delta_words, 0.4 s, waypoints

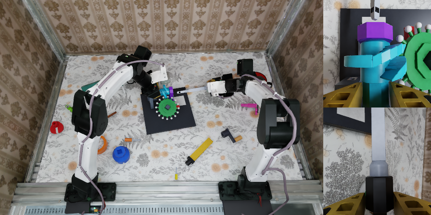R 218 860 601, -54 71 45, -15 -61 78, 27. L -38 839 566, 49 87 4, 18 -5 -98, 26. Camera 965, -2 87 50, 100 2 0

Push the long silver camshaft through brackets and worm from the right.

R left 8 up 14 away 2 tipaway 3 ccw 1 tipleft 3 close 27 L right 0 close 26
